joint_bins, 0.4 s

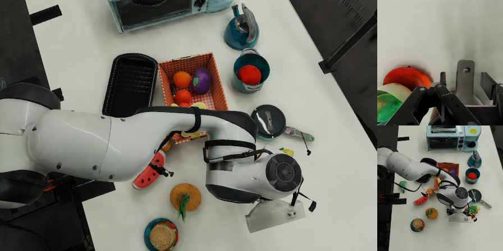R joints -26 58 -3 -58 4 116 -112, 689 -360 64, -1 1 -100, -99 12 1, 55. Camera 499 -375 963, 12 27 -95, 92 -39 0

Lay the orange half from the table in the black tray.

129 94 129 92 131 136 137 159
